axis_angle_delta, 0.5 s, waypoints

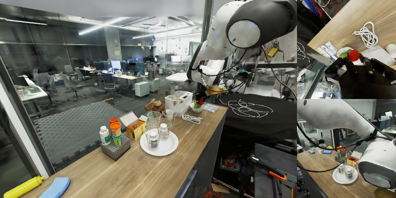R 554 -437 124, 26 -24 -93, 57 82 -5, 37. Camera 286 427 488, 64 -68 -37, -74 -67 -4

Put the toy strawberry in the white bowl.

position: 1.9 -4.5 -5.7; rotation: -0.33 0.42 0.84 3.6; gripper: 0.0
